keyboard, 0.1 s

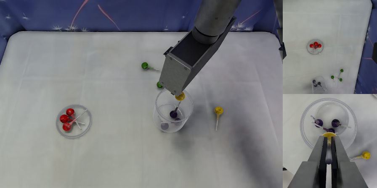R 101 413 230, -6 100 -5, 63 7 77, 3. L -361 185 166, 1 96 28, -3 -28 96, 80. Camera 601, 3 89 45, 100 -3 0

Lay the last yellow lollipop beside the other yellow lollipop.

R> d20 f5 s4 k4 e7 j1 x1
